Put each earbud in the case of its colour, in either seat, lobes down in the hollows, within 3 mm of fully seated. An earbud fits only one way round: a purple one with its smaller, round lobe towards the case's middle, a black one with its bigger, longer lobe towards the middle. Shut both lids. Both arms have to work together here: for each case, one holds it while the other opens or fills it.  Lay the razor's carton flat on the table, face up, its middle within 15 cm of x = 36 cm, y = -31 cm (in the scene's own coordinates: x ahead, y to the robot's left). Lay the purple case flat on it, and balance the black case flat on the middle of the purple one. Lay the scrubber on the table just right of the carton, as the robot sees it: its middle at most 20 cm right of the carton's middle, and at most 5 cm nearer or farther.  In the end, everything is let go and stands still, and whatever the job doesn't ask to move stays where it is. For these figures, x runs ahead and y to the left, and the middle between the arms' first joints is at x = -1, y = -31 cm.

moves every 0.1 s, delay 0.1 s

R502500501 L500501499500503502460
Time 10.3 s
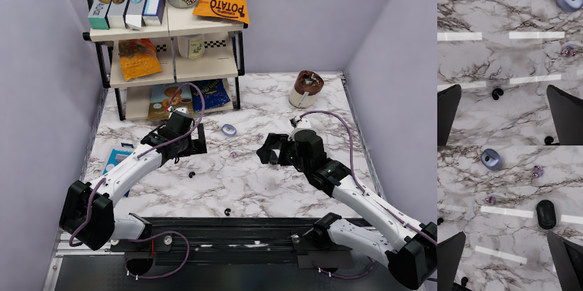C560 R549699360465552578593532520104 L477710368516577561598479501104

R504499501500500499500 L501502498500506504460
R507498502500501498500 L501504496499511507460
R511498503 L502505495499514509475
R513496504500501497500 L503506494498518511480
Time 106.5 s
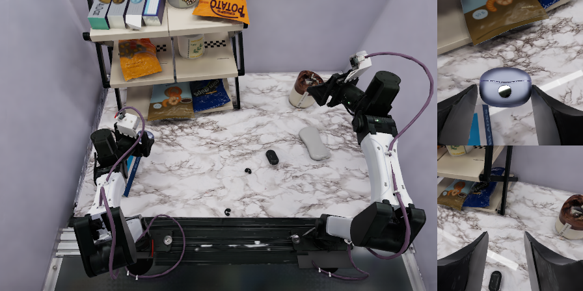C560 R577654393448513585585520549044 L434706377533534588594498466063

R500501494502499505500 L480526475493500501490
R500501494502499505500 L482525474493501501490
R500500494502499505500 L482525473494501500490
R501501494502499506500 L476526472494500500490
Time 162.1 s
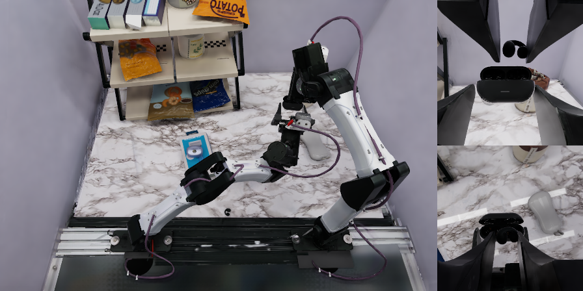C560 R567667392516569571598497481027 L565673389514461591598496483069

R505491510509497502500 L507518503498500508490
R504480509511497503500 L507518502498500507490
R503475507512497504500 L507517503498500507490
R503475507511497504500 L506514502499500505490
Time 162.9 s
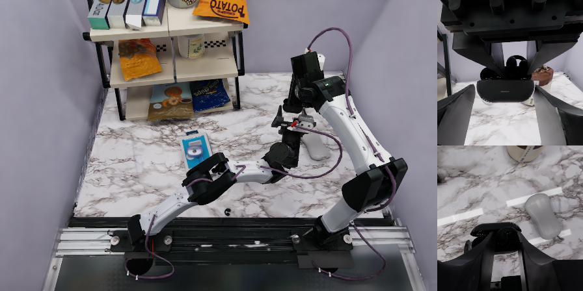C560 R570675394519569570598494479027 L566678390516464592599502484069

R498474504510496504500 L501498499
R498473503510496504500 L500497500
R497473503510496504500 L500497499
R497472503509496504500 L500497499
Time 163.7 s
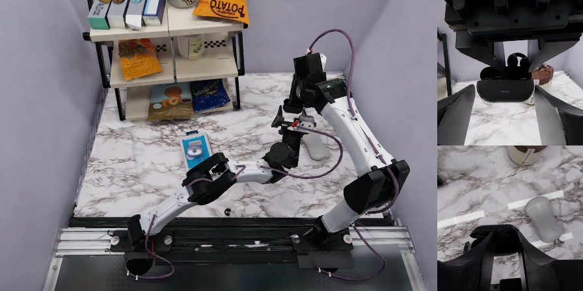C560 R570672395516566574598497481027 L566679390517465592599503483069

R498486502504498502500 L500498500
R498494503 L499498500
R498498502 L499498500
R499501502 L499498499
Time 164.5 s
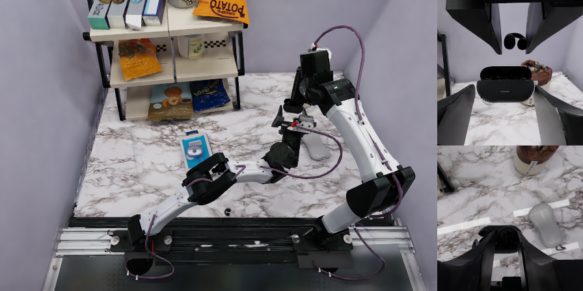C560 R570668395513562577599500483027 L566678389517464592598502483069

R500504501
R500504501
R500503500
R501502499
R501501498
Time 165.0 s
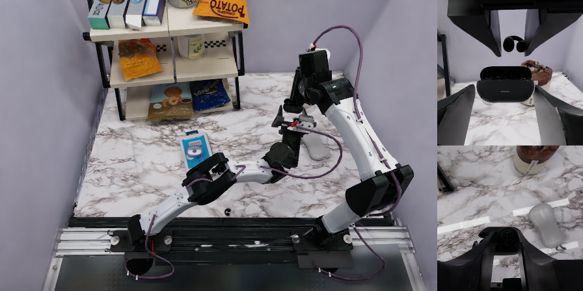C560 R570668396513563577599500483027 L566678389517464592598502483069

R501501498
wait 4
R503509498 L500498500
R504515498
R504517498499501499500 L500498500
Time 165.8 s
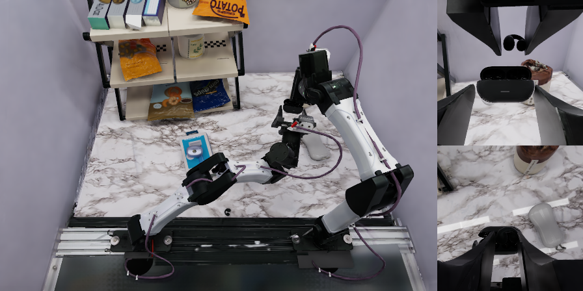C560 R570670396514564576598499483027 L566679389517464592598502483069

R502513496
R500505496503500501500 L500498500
R499504495504500501500
R499503494504500501500
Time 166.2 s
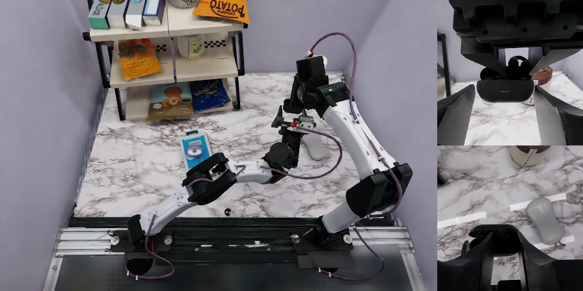C560 R571676394515566573598497482027 L566679389517464592598502483069

R498499496504500501500
R498499497504500501500
R498500497504500501500
R499500497504501501500
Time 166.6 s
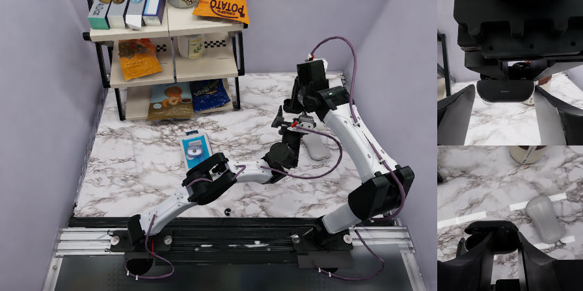C560 R571677393515566574598497482027 L566679389517464592598502483069

R499498498504501501500
R499499497503501501500
R498500497
R498501496
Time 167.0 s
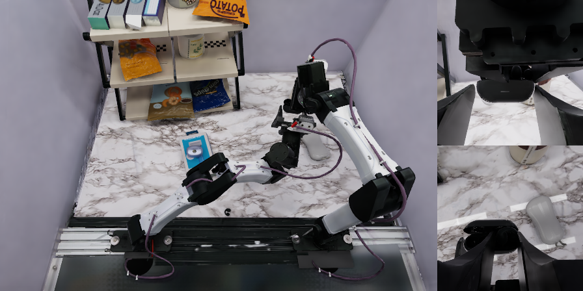C560 R571677393515565574598498482027 L566679389517464592598502483069

R498502495
R498502495
R498502495
R498502495
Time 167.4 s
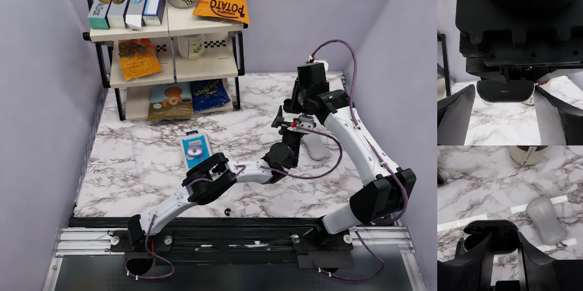C560 R571677393515564575598499482027 L566679389517464592598502483069

R498502495
R498502496
R498502496
R499503498 L499498501
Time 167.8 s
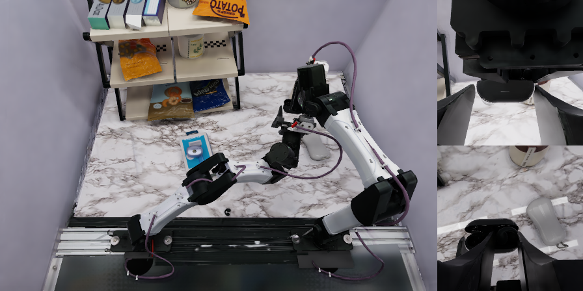C560 R571677392515563576598499481027 L567679389517464592598503483069

R499504498 L499498501
R499504498 L499498501
R499503498 L500498500
R499503498 L500497500
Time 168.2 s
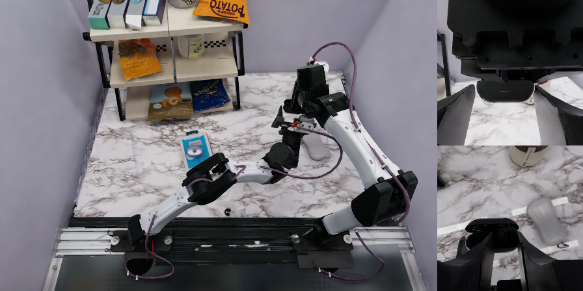C560 R571677392516562577598499481027 L567679389517465592598503483069

R499503499 L499498500
R499503498 L499498500
R499503498 L499498500
R499503499 L500498499
R499503499 L500498499
R499502499 L500498500
R498502499 L499498500
R498501500 L499498500
R498501500499499499514 L500498499
R499501500499499499506 L500498500
L500497500
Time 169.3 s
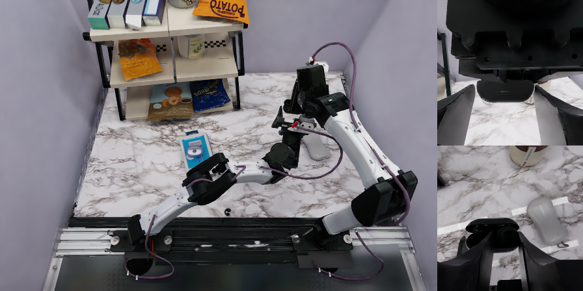C560 R571677392516563576598499481037 L567679389517465592599503483069

L501497500
L500497500
L500497500
L500497500
L500497500
L500497500
R500498501 L500498500
R500496500 L500498500
R500490500 L500498500
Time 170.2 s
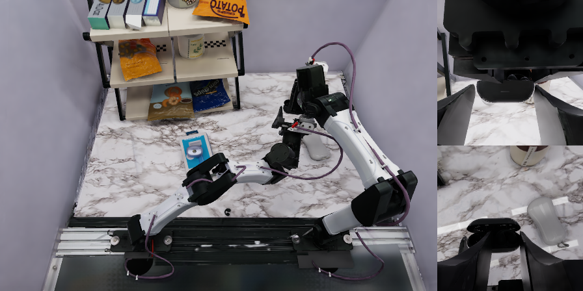C560 R571677392515563576598499481033 L567679389517465592598502483069

R500484500
R499477497
R499471495
R500471496499499501500 L488508503500502503490
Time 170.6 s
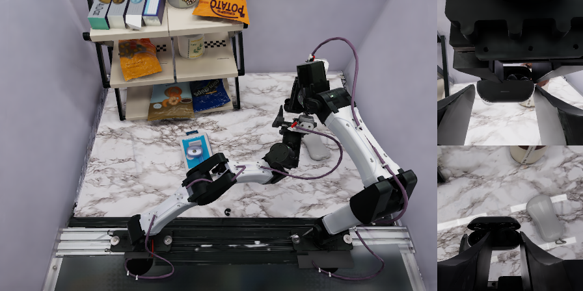C560 R570673390515565574598498483033 L567676389517463591598500482069

R502473500498497501500 L477514505500504505490
R504481502496496501509 L463517509500506506490
R505489501495494500509 L455516513500506505490
R508492500495495500507 L459515513500506504490
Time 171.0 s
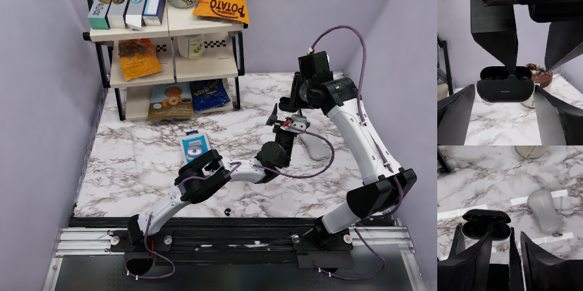C560 R569669388510571569599497488041 L558675390523462589597504477069

R507494499495493500500 L461513512499508504490
R506495499496492500500 L464512509499509505490
R505497499497492500500 L467514507498509506490
R504502498497491500500 L466510509497508506490
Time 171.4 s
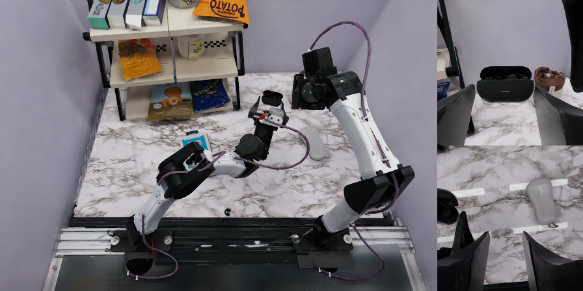C560 R570671385505579561600496496041 L544671394529459587595505471069

R503505497496490500500 L465510509497508506490
R503506499497490500500 L470515509495508507490
R501515496496489499500 L470516510494507508490
R499523493495487498500 L471517510493507509490
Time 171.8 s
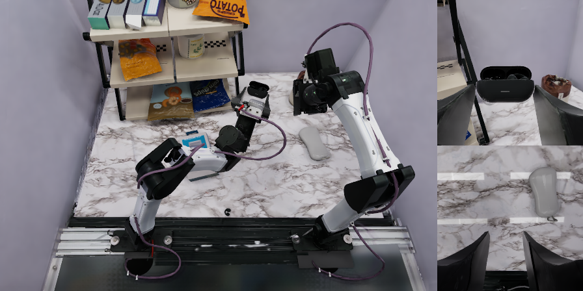C560 R570674381499584554600497507041 L532662396534456583593506465069

R499522494496489498500 L478523508492505510490
R495521493498488499500 L478523509491504510490
R490519492500487499500 L480523509490504509490
R489519493501488500500 L482529509489503510490
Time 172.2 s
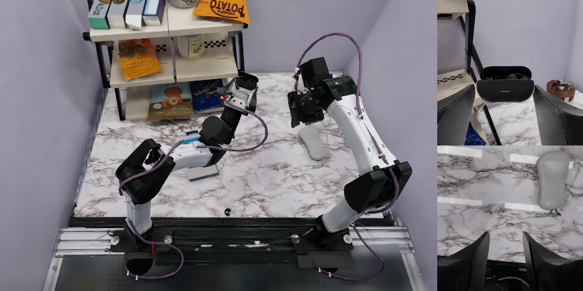C560 R570686375496591541598495519041 L524656397540456580591509460069

R483518494502487500500 L482528510488502509490
R479516496504487501500 L484528509488501508490
R478517496504487501500 L486531509488501508490
R475519494504487501500 L485532509488500508490
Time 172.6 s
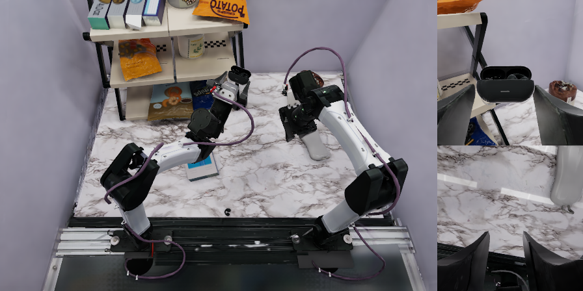C560 R564696368493595530594496533041 L517650398543457579590510457069

R474519494504487501500 L485533510488499508490
R473520493504487501500 L485533510487499507490
R471518492504487501500 L486533509487498506490
R470518492504487501500 L486534509487498506490
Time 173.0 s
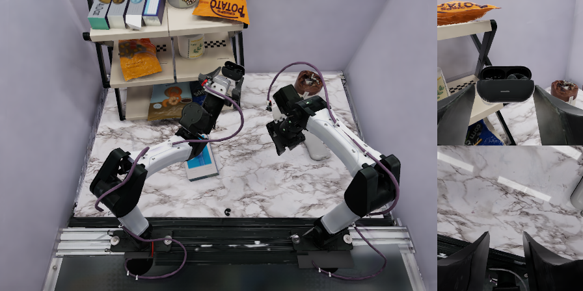C560 R557705361492597522589497546041 L512646398545459580589510455069

R468519491503487501500 L486534509488498506490
R476513498504491502500 L490538511488498506490
R475515496503491502500 L489539511488497505490
R473517494503491501500 L489539511488497505490
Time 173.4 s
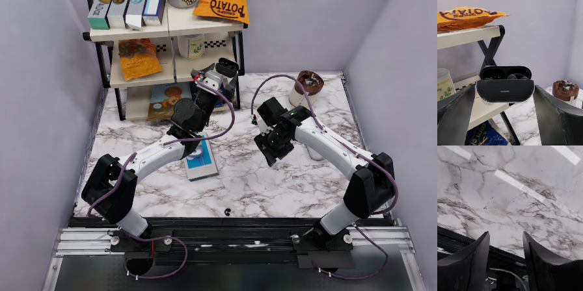C560 R549710355490598518582497558041 L508643398545460580589510455069

R467522488501489499500 L487538510488497504490
R471518492502491500500 L488536510489497504490
R472517492502492500500 L488536510489497503490
R472516491502492500500 L488536511489497503490
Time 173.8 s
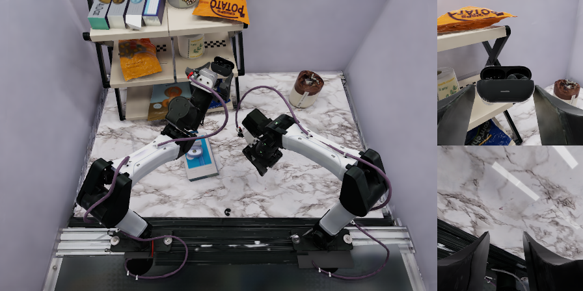C560 R541715348491599513572498569041 L504641397545461580589509455069

R467518486501491500500 L486538511489496503490
R470516489501493500500 L488539512489496503490
R470515488501493500500 L488538511489496502490
R469513487502493501500 L487538512489496502490
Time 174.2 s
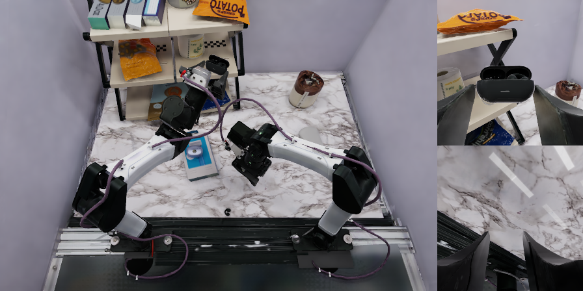C560 R534720341494600507563498578041 L501639397544460581589508455069

R463513483502491501500 L485538512489496502490
R466509488503493503500 L487538512489496502490
R464507489503494503500 L487537512489497502490
R462505490503494504500 L487538512489497501490
